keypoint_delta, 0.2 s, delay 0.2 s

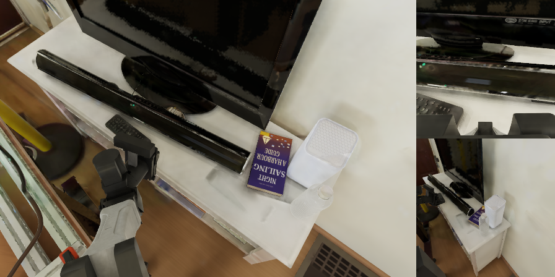R -143 714 309, 30 42 86, 94 2 -34, 18. Camera 777, 2 89 46, 100 -2 0

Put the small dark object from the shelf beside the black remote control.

R506527517517501493489500503
